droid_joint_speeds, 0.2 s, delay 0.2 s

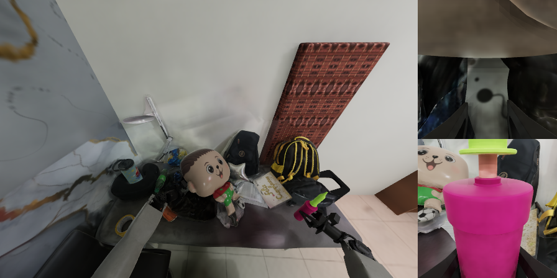R joints 19 -19 -28 80 -27 17 69, 427 -466 163, 79 61 0, 61 -79 0, 46. L joints -6 31 -12 -98 -8 23 33, 557 234 130, 63 -41 -65, -71 -64 -28, 39. Torso joints -69. Base. Camera 153 60 878, 79 1 -61, 0 -100 0

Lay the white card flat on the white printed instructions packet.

[0.00, 0.00, 0.00, 0.00, 0.00, 0.00, 0.00, 0.64, -0.30, 0.18, 0.25, -0.32, 0.13, 0.05, 0.08, 0.61, 0.000, 0.000, 0.000, 0.00]
